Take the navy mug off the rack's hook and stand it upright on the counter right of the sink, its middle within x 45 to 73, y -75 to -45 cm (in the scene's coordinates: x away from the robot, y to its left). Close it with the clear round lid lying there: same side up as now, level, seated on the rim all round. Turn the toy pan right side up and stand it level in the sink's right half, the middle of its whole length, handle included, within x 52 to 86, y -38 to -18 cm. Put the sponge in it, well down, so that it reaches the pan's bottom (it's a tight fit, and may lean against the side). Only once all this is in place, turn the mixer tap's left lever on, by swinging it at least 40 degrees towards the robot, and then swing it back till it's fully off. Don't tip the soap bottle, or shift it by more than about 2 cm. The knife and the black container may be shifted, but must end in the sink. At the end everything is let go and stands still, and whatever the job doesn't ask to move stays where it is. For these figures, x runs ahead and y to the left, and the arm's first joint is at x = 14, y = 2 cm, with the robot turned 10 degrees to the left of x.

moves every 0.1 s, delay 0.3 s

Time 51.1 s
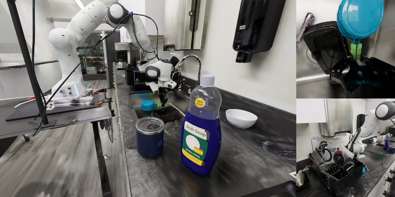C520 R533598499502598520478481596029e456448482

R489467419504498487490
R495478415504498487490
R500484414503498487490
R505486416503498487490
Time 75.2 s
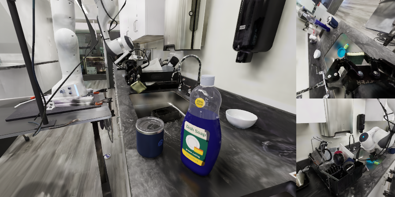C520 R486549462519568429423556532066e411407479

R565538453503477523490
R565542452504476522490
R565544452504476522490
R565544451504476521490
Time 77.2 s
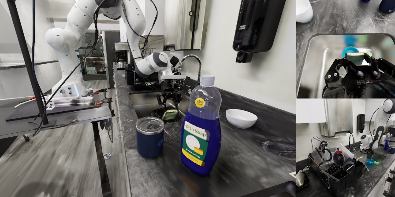C520 R536578421513582444403499476066e452438466

R496500500
R496501500
R498500500
hold
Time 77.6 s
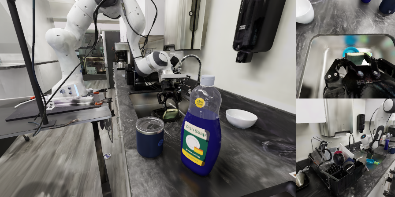C520 R536577421513582444403499476066e452437466

hold
hold
hold
hold
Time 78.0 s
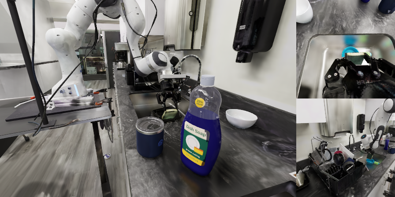C520 R536577421513582444403499476066e452437466

hold
R502505494
R505509487
R508515480
R511521475
R513527475
R515531478
R514535485
R513537491
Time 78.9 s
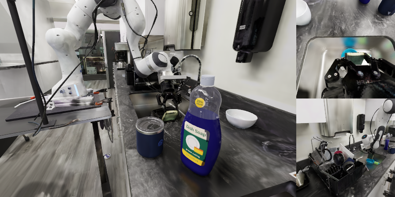C520 R535578417512582444403499477066e452438465

R512538494
R511538495
R510536495
R510535495
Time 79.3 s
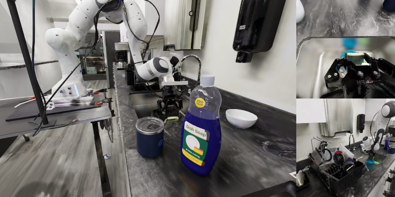C520 R536586413512582444403498477066e456444463

R510531496
R509529496
R508527496
R507525496
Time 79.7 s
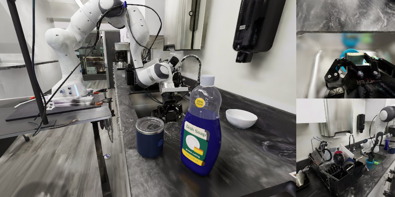C520 R537594413512583445403497476066e459450463

R507520496
R507515497
R506514498
R506514498
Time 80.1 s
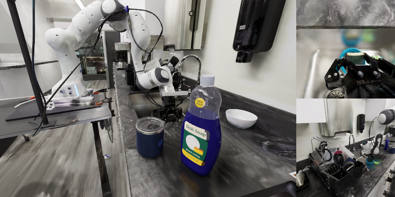C520 R537598412511583445403498476066e461455463

R506514498
R506514498
R506513499
R506512501
R506512501
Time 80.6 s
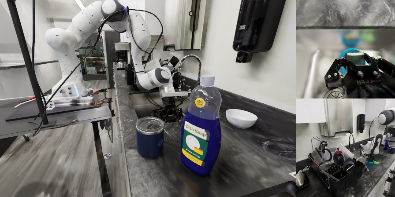C520 R537599412512582444403498477066e461455463

R505512502
R505512502
R505512502500499498522
R505512502500499498522
R505511502500499498522
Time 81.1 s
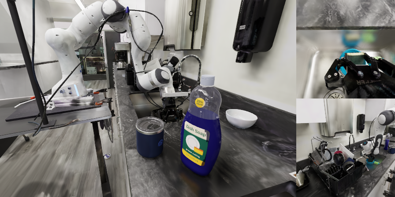C520 R537599411512582444403498477066e461456463

R505510501500499498515
R505506500500499499506
R504501499
R503498498
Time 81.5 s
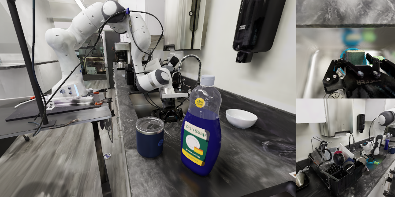C520 R537601412513582445403499476085e461457463

R501497499
R499497499
R498498499
R498498500
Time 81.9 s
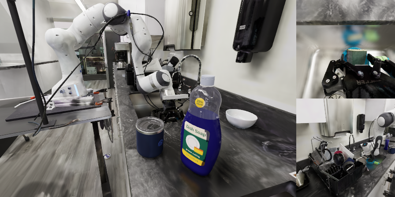C520 R539603412514582444403500475087e462459463

R498498501
R498498502
R499498502
R497488508
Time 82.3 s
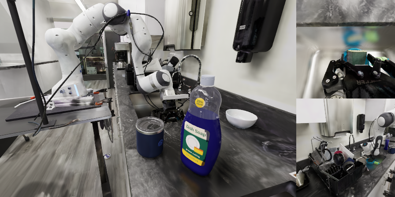C520 R539602411514582444403500476087e462459462

R495478513
R491464523501503499500
R486454531502505498500
R480447541509516492466
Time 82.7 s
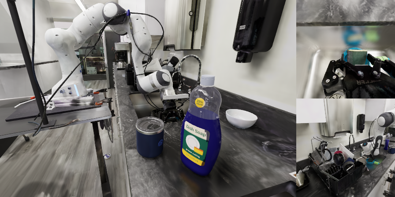C520 R539602412514582445403500475087e462458462

R475445549516527487466
R471443557525538481469
R468443562531545476479
R469445564535550475488
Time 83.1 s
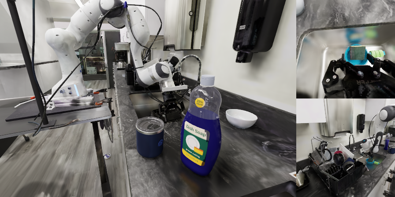C520 R540591421517584449402509482080e457448464

R469448563536552476500
R474452564536556479500
R478456565536558481500
R485460567537561485500
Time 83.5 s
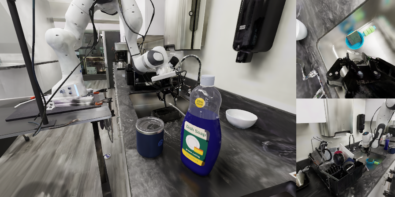C520 R537574440522592468410532530054e447431465

R489464567538563488500
R495468563538562491500
R499472559538561492500
R505479555538558495500
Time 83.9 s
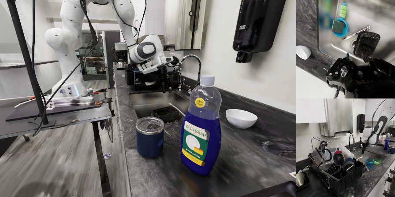C520 R535561461530595488452526584053e436421465

R509485551539556497500
R517492548541553499500
R524498544542551499500
R533507541544549500500
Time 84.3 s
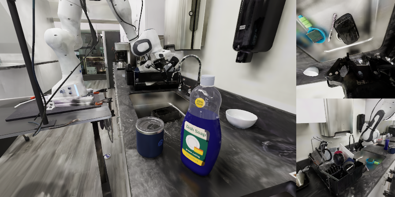C520 R538551482538592506511489599053e431417467

R541515540545547501500
R548520540544542502500
R552523539543539502500
R553526535533530502500
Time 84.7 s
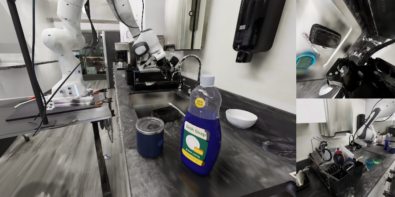C520 R544545497549584522553451569053e434420461

R552528532525522502500
R544527525515514503500
R536525521509509503500
R523521515505506503500
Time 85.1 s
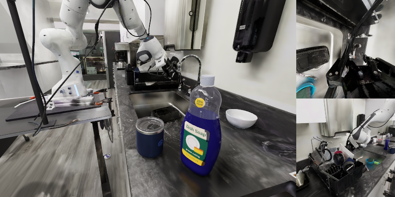C520 R558546507560573534569432526053e446432451

R512519509503504503500
R504519505502503504500
R500519501501502504500
R498519501500502504500
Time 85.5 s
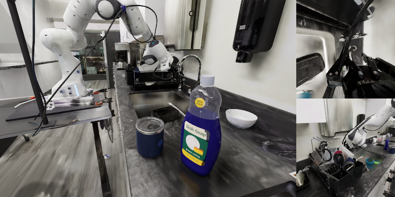C520 R568548513563569536569429514053e453442452

R497519502500502505500
R497517503500501504500
R498511504
R499505502
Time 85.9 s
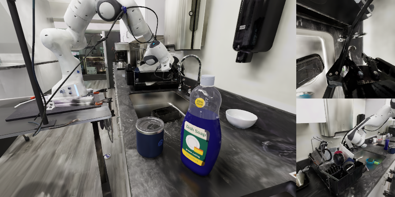C520 R570549513563569535570430512053e454443453

hold
R500499498
R500499498
hold
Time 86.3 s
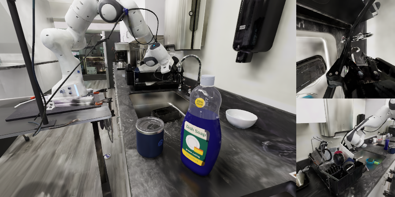C520 R569553514561571535572432511053e455444455

hold
R498499499
R498499499
R498499499
R498499499
R498499499
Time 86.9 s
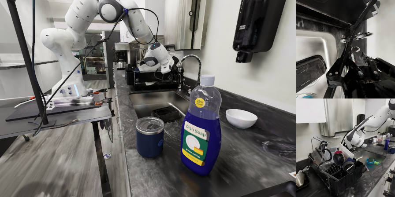C520 R569553514561571535572432512053e455444455

R498499500
R498499501
R498499501
R498499501
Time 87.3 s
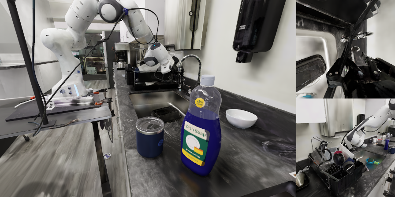C520 R569553513561571535572432512053e455444455

R498499501
R498499500
hold
hold
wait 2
